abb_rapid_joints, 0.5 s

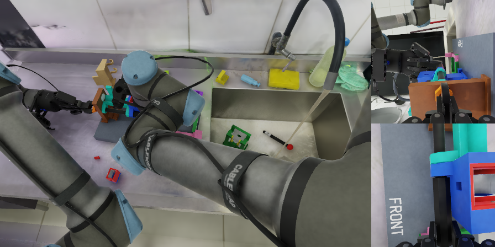R joints -29 -115 -99 -47 84 -24, 457 181 346, 19 11 -98, 98 -12 17, 21. L joints -41 -141 -81 -140 54 274, 484 420 342, -11 -99 0, 5 -1 -100, 8. Camera 73 10 1020, 47 8 -88, 9 -100 -4
T_ROB_R: MoveAbsJ [-29.4,-115.2,-99.1,-46.6,84.1,-23.5], vmax, fine, tool0;
T_ROB_R: g_MoveTo 20.6;
T_ROB_L: MoveAbsJ [-41.1,-140.6,-80.6,-140.1,53.8,273.6], vmax, fine, tool0;
T_ROB_L: g_MoveTo 8.4;

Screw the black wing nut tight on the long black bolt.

T_ROB_R: MoveAbsJ [-29.3,-115.1,-99.0,-46.4,84.2,-23.5], vmax, fine, tool0;
T_ROB_R: g_MoveTo 0.0;
T_ROB_L: MoveAbsJ [-41.3,-140.5,-80.9,-140.0,53.7,273.6], vmax, fine, tool0;
T_ROB_L: g_MoveTo 48.9;
